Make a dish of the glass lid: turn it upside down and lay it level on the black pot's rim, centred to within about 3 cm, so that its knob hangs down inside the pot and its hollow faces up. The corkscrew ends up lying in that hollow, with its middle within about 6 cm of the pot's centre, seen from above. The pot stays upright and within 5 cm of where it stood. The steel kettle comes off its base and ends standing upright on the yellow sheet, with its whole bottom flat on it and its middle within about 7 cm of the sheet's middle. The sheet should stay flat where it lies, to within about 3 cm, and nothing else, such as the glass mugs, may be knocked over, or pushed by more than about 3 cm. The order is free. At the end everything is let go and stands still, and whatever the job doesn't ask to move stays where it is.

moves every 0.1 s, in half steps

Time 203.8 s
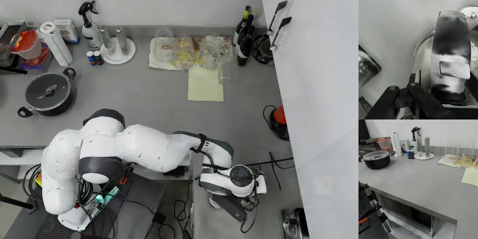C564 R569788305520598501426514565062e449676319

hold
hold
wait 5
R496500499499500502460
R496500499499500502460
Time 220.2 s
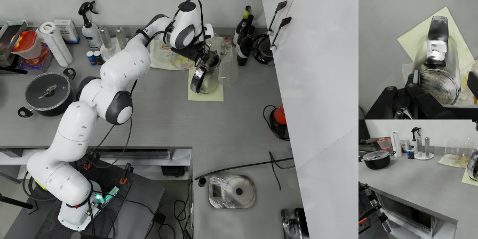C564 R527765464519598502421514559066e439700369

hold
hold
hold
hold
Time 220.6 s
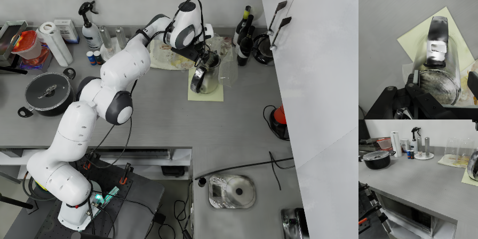C564 R527765464519598502421514559066e439700369

hold
hold
hold
hold
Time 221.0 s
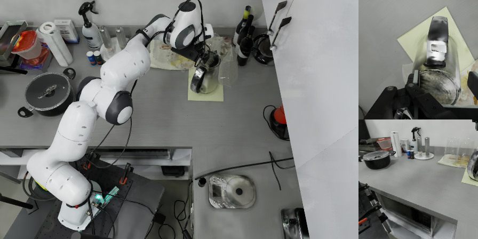C564 R527765464519598502421514559066e439700369

done
